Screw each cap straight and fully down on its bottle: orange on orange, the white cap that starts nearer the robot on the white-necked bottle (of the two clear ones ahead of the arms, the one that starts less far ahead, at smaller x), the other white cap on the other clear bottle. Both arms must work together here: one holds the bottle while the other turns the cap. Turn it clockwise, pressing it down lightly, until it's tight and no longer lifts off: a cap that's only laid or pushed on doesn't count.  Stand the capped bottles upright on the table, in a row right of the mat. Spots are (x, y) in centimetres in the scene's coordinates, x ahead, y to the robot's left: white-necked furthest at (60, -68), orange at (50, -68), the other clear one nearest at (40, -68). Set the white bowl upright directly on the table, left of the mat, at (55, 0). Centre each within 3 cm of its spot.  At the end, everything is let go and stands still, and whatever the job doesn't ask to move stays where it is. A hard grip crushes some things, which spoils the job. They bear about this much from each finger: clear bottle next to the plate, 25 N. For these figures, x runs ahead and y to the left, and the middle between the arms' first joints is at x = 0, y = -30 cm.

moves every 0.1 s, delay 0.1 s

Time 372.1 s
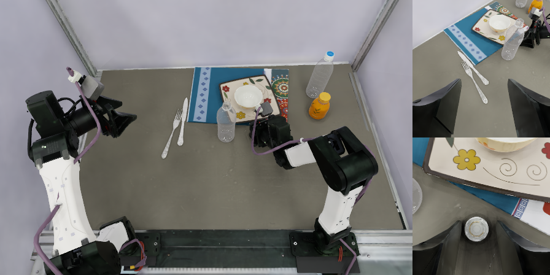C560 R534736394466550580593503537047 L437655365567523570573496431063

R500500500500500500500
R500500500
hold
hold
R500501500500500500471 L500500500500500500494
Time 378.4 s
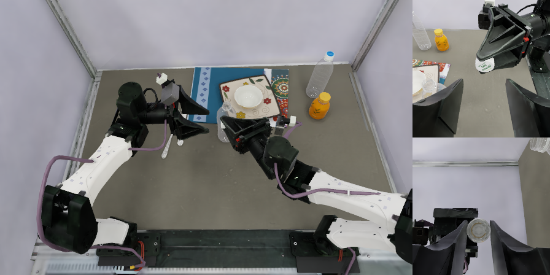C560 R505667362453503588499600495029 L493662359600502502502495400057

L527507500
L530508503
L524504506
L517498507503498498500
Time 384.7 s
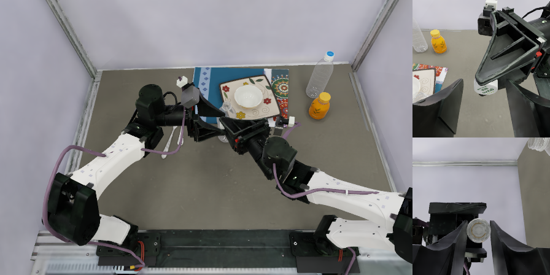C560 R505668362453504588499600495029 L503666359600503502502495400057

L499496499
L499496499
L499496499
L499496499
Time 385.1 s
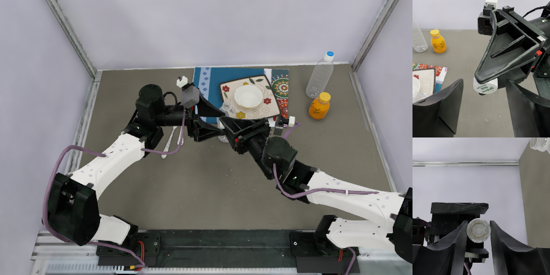C560 R505668362453503588498600496029 L503666359600503502502495400057

L499497500
hold
hold
hold
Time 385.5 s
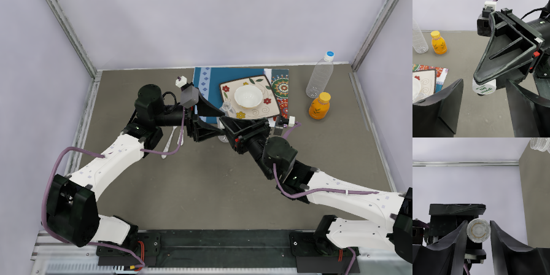C560 R505668362453503588498600496029 L503665359600503502502496400057

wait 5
L499501500
R500500500 L498501500
L497500500
L496500500
L496501500
L497501499
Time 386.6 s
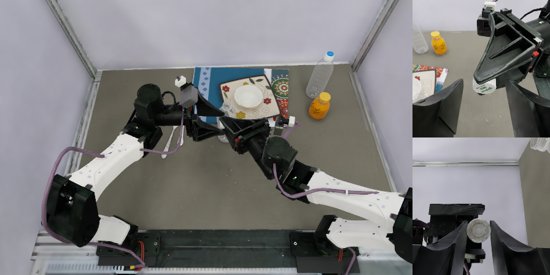C560 R505668362453503588498600496029 L503665359600503502502496400057

L499500498
L499501498
L499501498
hold
L499501498
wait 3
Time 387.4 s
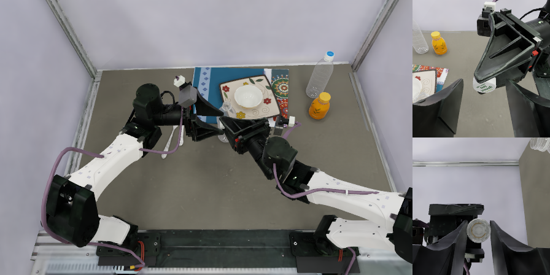C560 R505668362453503588498600496029 L502665359600502501501496400057

L500503500
L500503500
L500504500
L500504500
L500504500
L500504500
L500504500
L500504500
L500503500
L500503500
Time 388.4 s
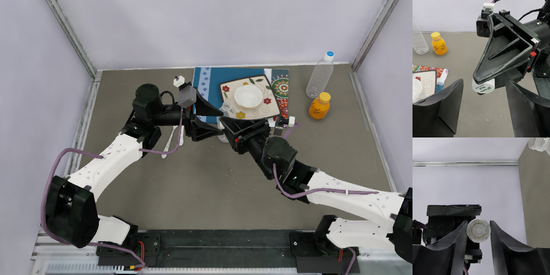C560 R505668362453504588499600495029 L502664358600502501501496400057

hold
hold
hold
R499500500 L502500501500500500461
R499501500 L503499501500500499461
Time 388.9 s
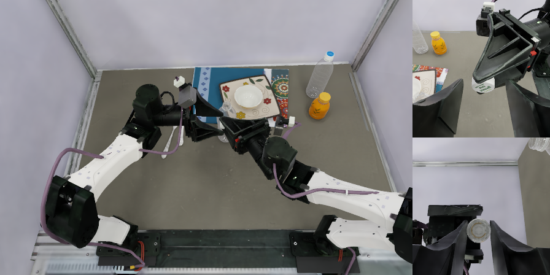C560 R505668362453504588499600495029 L502665358600502501501496400052

L503499501500500499472
L502499502500500499490
L502499502500500499490
L502499502500500499490
L502499502
L502499502
L502499502
L502499502
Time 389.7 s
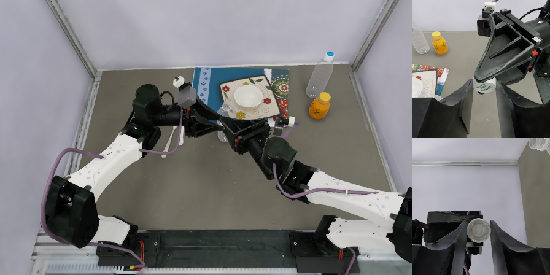C560 R505668362452503588499600495029 L502665359600502502502497400029

L502499502
L502499501
R500502500 L502500501
R500503500 L502501501
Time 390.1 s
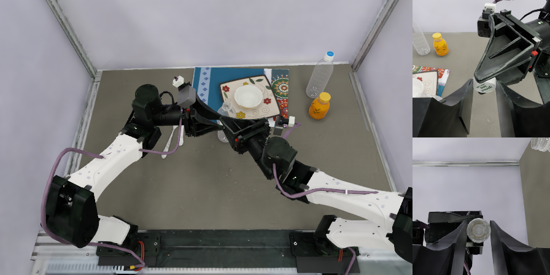C560 R505667362453503588498600496029 L502664359600502502502497400029

R500503500 L502501501
R500503500 L502501501
R500504500 L502501501
R500504500 L502501501
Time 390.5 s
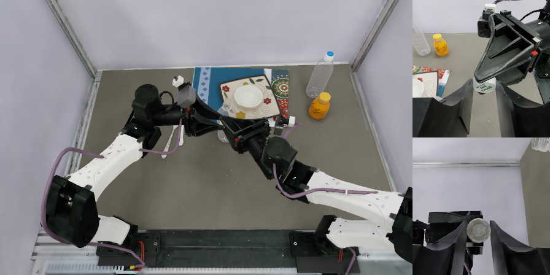C560 R505667362453502588498600496029 L502664359600501502502498400029

R500504500 L502501501
R500504499 L501502501
R500503500 L501502501
R500504500
R500503500
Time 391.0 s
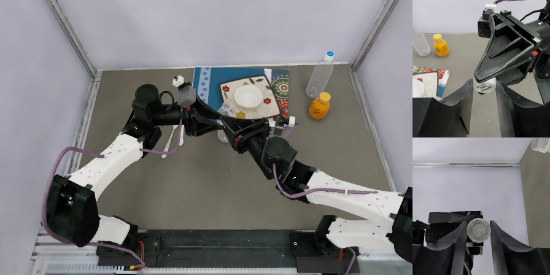C560 R505667362453502588498600496029 L502664359600501502502498400029

R500503499
R500503499
R500503499
R500503499
R500503499
R500503499
R500503499499499499540
R500503499499499499540
R500503499499499499540
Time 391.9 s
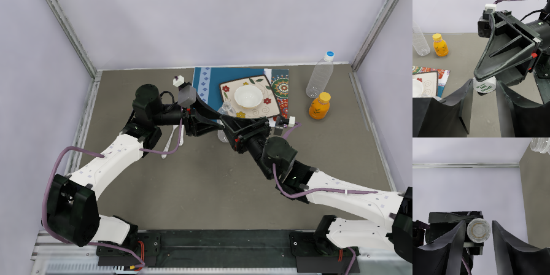C560 R505667362454502589498600496051 L502664359600501501501497400029

R500503499499500499521
R500503500499500499517
R500503500499500499509 L499498500
L499498500
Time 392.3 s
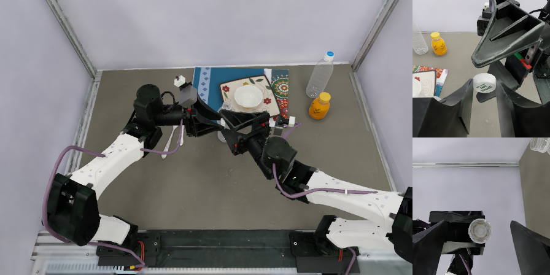C560 R505668362453503588498600496086 L503665359600502501501495400029

L499497500
L499497500
L499497500
L499497500
R511501500 L499497500
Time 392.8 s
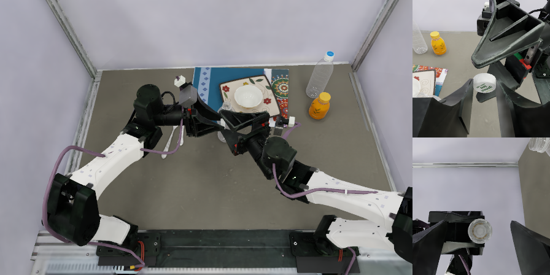C560 R505668362453504588499600495086 L503665359600502501501495400029

R523501500501500499500 L499497500
R533510503506498488500 L497495500496498498490
R540519506512496479500 L494493501490495496490
R528528508516493469500 L489490501481491492490
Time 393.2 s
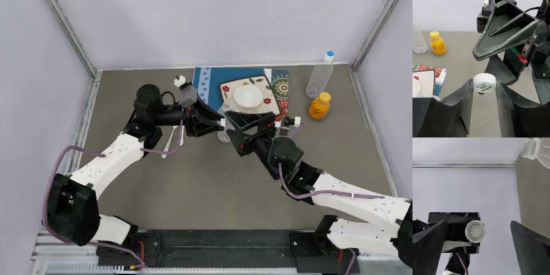C560 R511670362453504588502600497086 L503665359600502501501493400029

R513536506519490462500 L484487501474488489490
R500534505521487460500 L481484499469485487490
R497531505523487459500 L480477500467484485490
R499529507525488460500 L482475498467483484490
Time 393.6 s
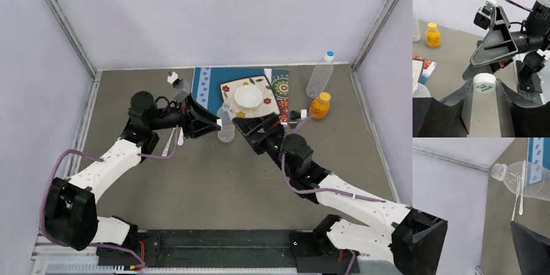C560 R516683366448511585539591512086 L498664359599496514512464407029

R503527510526489460500 L482476499466483484490
R503526511527489461500 L482480500464483484490
R503526512527489461500 L482482501463482484490
R504526512527490461500 L483486502461482485490
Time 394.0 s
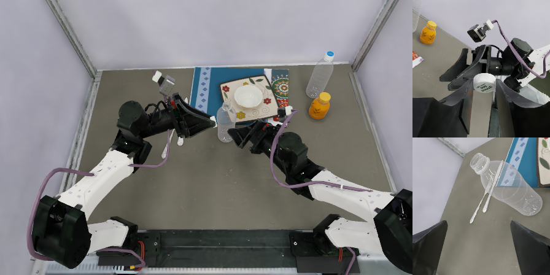C560 R516694368444517581567567532086 L494657357595489531517436425029

R504525513528490461500 L484489502460482486490
R504526515528490461500 L484491502459482486490
R504527517528490461500 L485494502458483486490
R501530520524492469500 L487494500458483486490
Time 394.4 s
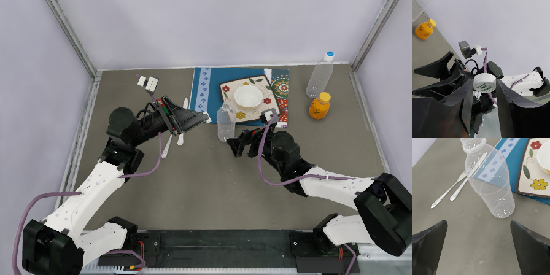C560 R516706371443523578581530550086 L489652356587491549517413454029

R497531523520494477500 L487492499459483486490
R496521521516496487500 L487487498460483486490
R495508518513498495500 L487484498462482486490
R496490516513499501500 L486485498462482486490
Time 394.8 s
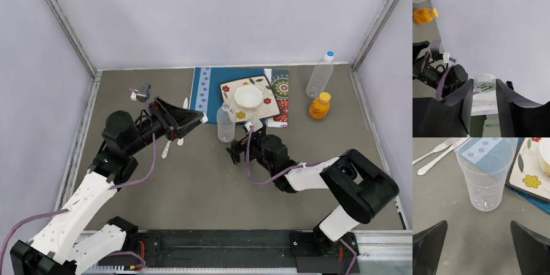C560 R514721375443531576582507557086 L486649354578502562509401491029

R496483515512500504500 L486488498461482486490
R497483512510500504500 L486491498460482487490
R498483510508501503500 L486492497460482487490
R499483509507501503500 L491495499464483488490
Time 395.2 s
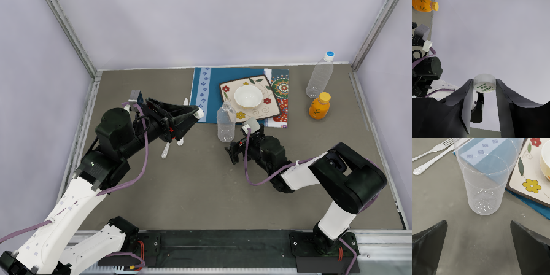C560 R514721376443527577581505558086 L484644352570514570498403522029

R500484508506501503500 L495500503467484489490
R500484508506501503500 L503509508476488493490
R500485508506501502500 L507514512484492496490
R500484508506501502500 L508512511491495498490
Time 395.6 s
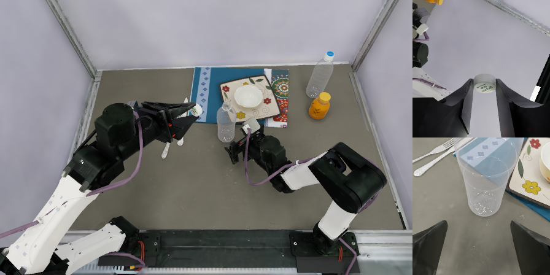C560 R513721376443526578581505558086 L484642351564528572485413547029

R500485508506501502500 L507505510496496498490
R500485508506501502500 L505500507499497499490
R500485508506501502500 L503497505
R500485508506501503500 L501496504
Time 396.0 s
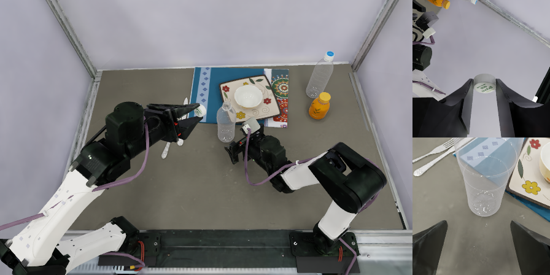C560 R513721376443526578581505558086 L485645353562532572483416552029

R500485508506501503500 L501495503
R500486507505501502500 L502495502
R501488507504501502500 L502495502
R501490506504501502500 L502495502
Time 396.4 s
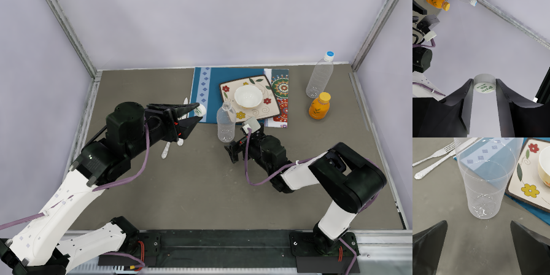C560 R513720377442524578581504559086 L485646353561532573483416552029

R501490506503501502500 L502495502
R501490506503501502500 L502495502
R501490506503501501500 L502495502
R501490506503501501500 L502495502
R500490506503501501500 L502495502
R500490506503501502500 L502495502
R501490506503501502500 L501495502
R500490506503501501500 L501494502
R500490506503501502500 L501494501
R501490506503501502500 L500494501
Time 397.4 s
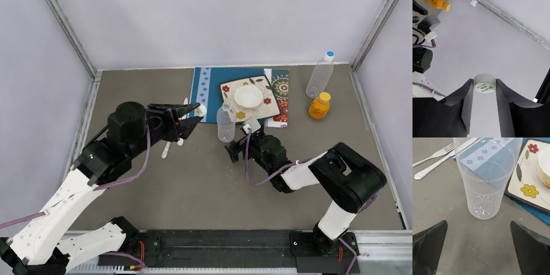C560 R513720377442524578581504558086 L486646353561533573483416552029

R500490506503501501500 L500494501
R500490506503501501500 L500494501
R500490506503501502500 L500494501
R500490506503501502500 L500494501
R500490506503501502500 L500494501
R500490506503501502500 L500495501
R500490506503501501500 L500496501
R500490506503501501500 L500498501
R500490505503501501500 L500499500
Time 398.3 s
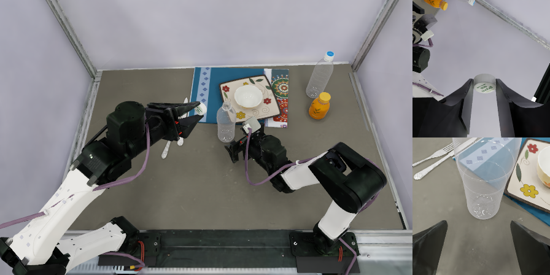C560 R514720377443524578581504558086 L486645353561531573482416551029

R500490505503500502500
R500490505503500502500
R499490505503500502500
R498491504503500501500
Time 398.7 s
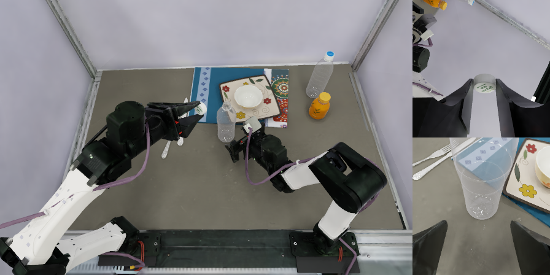C560 R514719377443524579582504558086 L486644353561531573482416551029

R497491503503500501500
R497491503503500501500
R492494513504500503500
R487496524506500504500
R482498531507500504500
R483499530506500504500
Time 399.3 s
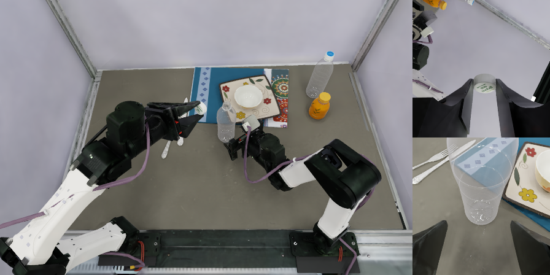C560 R511721382443522579582504557086 L486644353561531573482416551029

R485494525507499504500
R487491522507499504500
R489491518506499504500
R492493513504499503500
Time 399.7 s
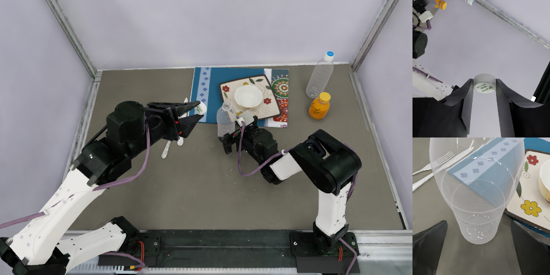C560 R508722388443518580582504558086 L486644353561531573482416551029

R493494510503499502500
R493494510503499501500
R493496511
R493497511
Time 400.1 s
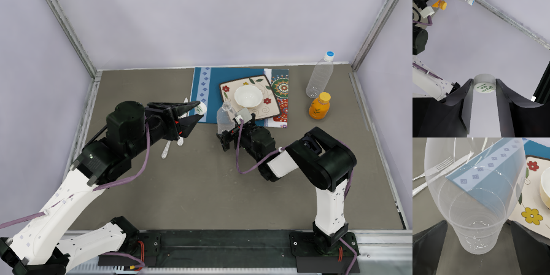C560 R506722391442516580581504558086 L486644353561531573482416551029

R493499510
R494498508
R496498506
R498498504
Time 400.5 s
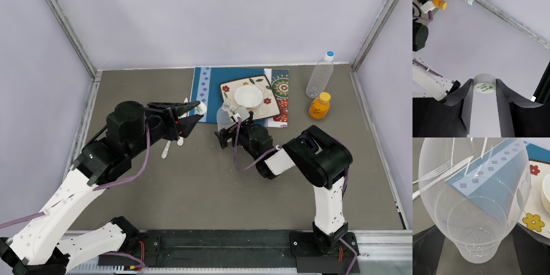C560 R505722393442515580581504558086 L486644353561531573482416551029

R498498503
R498498503
R498498503
R498498503
R498499503
R498499503
hold
